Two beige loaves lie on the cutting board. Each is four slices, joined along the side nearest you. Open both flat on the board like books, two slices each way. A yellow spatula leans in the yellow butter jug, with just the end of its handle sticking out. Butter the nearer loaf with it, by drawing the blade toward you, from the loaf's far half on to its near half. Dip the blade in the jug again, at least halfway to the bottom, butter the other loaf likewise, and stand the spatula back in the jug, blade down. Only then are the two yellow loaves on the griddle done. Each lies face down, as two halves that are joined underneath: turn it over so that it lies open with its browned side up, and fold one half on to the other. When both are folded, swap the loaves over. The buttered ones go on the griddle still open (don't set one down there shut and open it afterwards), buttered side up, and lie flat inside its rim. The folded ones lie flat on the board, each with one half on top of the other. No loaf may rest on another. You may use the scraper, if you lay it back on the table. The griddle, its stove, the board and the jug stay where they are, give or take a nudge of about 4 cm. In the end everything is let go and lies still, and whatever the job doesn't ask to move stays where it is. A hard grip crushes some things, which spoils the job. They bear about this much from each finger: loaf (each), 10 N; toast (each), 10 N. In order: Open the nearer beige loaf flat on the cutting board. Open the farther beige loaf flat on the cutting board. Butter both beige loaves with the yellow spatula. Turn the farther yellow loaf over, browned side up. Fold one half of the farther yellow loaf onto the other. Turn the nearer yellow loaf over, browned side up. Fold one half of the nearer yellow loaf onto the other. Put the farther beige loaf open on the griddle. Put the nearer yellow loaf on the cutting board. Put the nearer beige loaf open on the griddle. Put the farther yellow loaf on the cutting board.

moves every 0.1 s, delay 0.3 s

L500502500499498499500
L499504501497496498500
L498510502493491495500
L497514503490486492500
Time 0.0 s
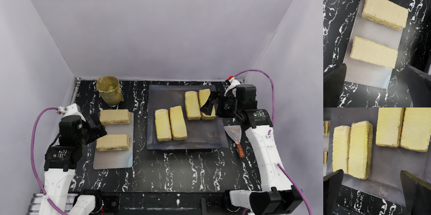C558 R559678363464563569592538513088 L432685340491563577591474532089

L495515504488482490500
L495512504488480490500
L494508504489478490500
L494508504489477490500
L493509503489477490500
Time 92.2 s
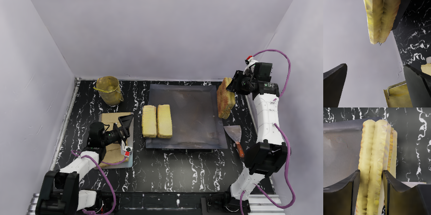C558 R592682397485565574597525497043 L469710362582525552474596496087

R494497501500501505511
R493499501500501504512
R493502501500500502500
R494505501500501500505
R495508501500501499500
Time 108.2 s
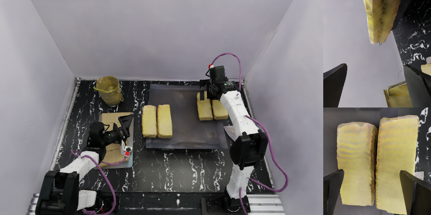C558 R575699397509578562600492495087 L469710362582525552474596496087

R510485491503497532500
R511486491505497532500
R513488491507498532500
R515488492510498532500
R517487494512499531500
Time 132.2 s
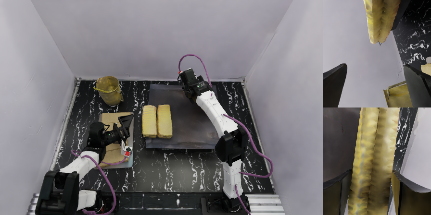C558 R559699398537568564576439521059 L469710362582525552474596496087

R502496499500500499494
R502496499500500499494
R502496499500500500494
R501497499500500500494
R500497499500500500507
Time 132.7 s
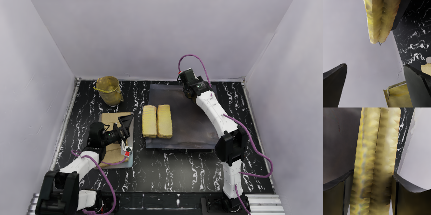C558 R560698398539566564575437520051 L469710362582525552474596496087

R499497499
R500497500
R500498501
R499498502
R499499502
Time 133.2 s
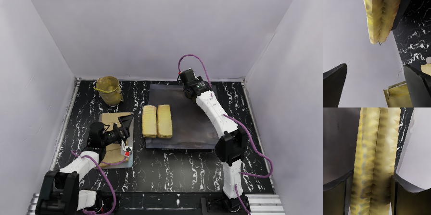C558 R560698397539567563574436521050 L469710362582525552474596496087

R499499502
R499499502
R499499502
R498499502
R499499502
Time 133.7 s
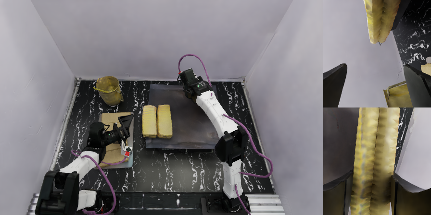C558 R560698397539567563574436522050 L469710362582525552474596496087

R499499502
R499500502
R499499502
R499500502
R500498501502501500500
R500497501502501499500
R500493499503503495500
R502490497504504491500
R500485496506506485500
R497484495507506480500
R498490495508507476500
R502497495507507474500
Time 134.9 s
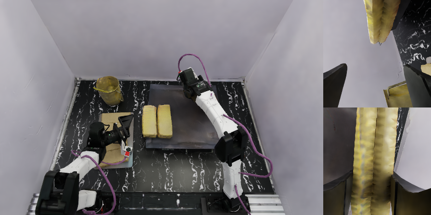C558 R560695398542563565572433518050 L469710362582525552474596496087

R508506495506508473500
R513516495504508472500
R516522495502507474500
R516524496502506476500
R515523496501505479500
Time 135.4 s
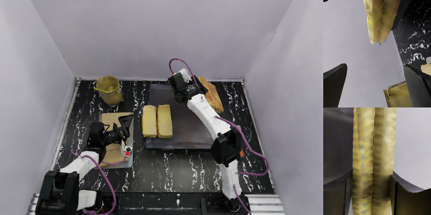C558 R558692397558545568557418506050 L469710362582525552474596496087

R515521496502504481500
R512512496501503486500
R512514495500502488500
R510512495499502491500
R511514494498502491500
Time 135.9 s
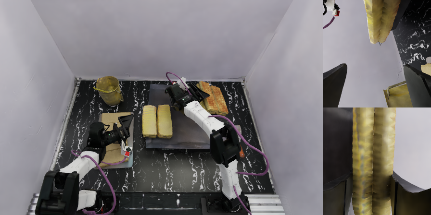C558 R563703396570528566535406502050 L469710362582525552474596496087

R509513493497501493500
R509513493496501494500
R509514493496501495500
R509515493495501495500
R508514493495501496500
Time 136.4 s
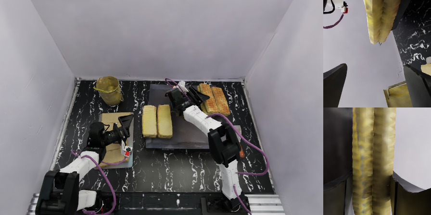C558 R564706396572522566530404499050 L469710362582525552474596496087

R509516493494501496500
R509517492493500496500
R509517492493500496500
R509516492493500496500
R508513493493500496500
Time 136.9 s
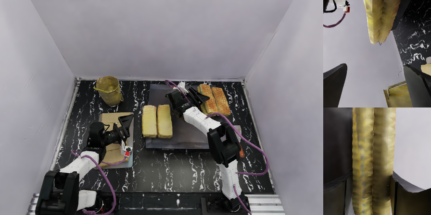C558 R564707396573520566529404498050 L469710362582525552474596496087

R508512494494500497500
R508512494494501497500
R508512494494501497500
R507510494494501497500
R507510495494500497500
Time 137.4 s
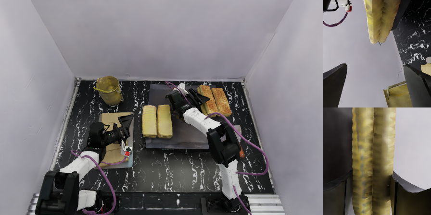C558 R564708395573520566527404499050 L469710362582525552474596496087

R506508496495500498500
R505506498496500499500
R502501500
R500499502
R498499502
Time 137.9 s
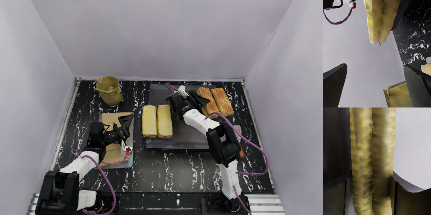C558 R566711394574521564525403503050 L469710362582525552474596496087

R496498503
R496498503
R496498503
R496498503
R497498503
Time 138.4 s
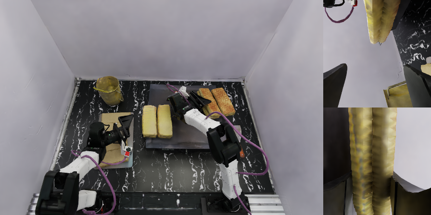C558 R567711393574522563523403506050 L469710362582525552474596496087

R497498503
R497498502
R497498502
R498498501
R499499501
R499499500
hold
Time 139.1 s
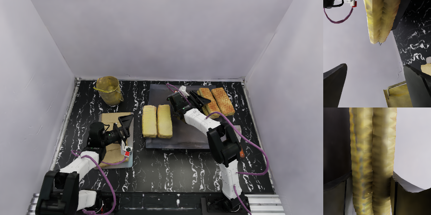C558 R566711394573523564525403505050 L469710362582525552474596496087

R500500498
R500500497500501500500
R501500494499503501500
R502499491497505501500
R503497488496507502500
R504498486495509502500
R504500484494509502500
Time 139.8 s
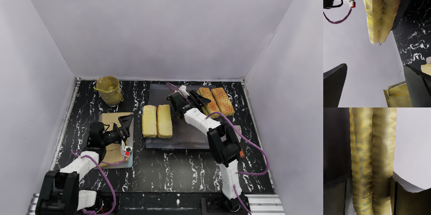C558 R566710394574524563528404504050 L469710362582525552474596496087

R505501483493510501500
R506503483493510500500
R506504483493510499500
R507506483493509499500
R507507483493509498500
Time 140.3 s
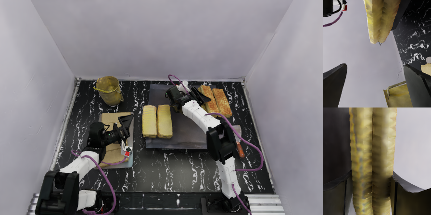C558 R565706393577530557537407499050 L469710362582525552474596496087

R506508486493508498500
R505508489494507498500
R505507490495505498500
R505506491496504498500
R506504492496503497514
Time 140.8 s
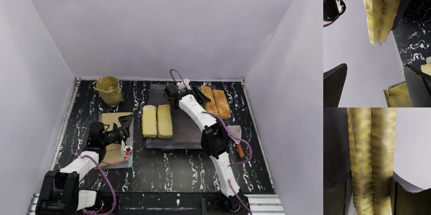C558 R564706392580533550540409496050 L469710362582525552474596496087

R506503494496502497500
R507501494495501496513
R508499495495501496500
R510500494497501498514
R513501493499501500513
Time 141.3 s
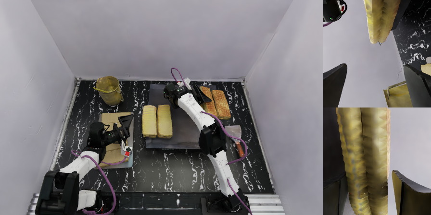C558 R565706391581534548541409495064 L469710362582525552474596496087

R515506492502500504517
R518506491506500509509
R515504494509500514507
R511504499511500519500
R501505503509498518500
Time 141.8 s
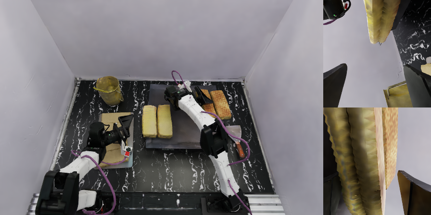C558 R567711389580537547543410497086 L469710362582525552474596496087

R492508502505496516500
R482506502503494512500
R476503500501492510500
R476494499501489512500
R477485497501486515500
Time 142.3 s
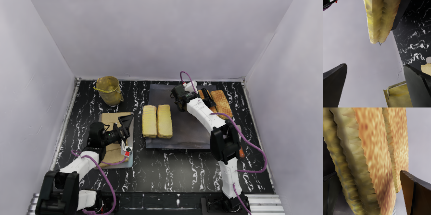C558 R568712389572546552559421488087 L469710362582525552474596496087

R483476497501486519500
R489470499502487523500
R497473499501490526500
R505481497498493527500
R512486496496495528500
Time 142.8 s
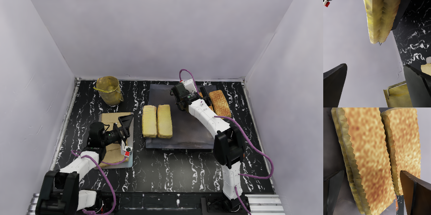C558 R561708390557555561574433492087 L469710362582525552474596496087

R512487495496496528500
R504491494496496521500
R496494494497496514500
R491497494498496508500
R492501494498497505500
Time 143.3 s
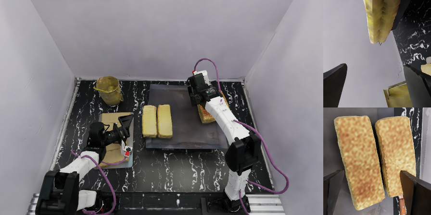C558 R565698391534568565591459495087 L469710362582525552474596496087

R494501494498498504500
R496500494498499503500
R497499494
R499498496
R500497498
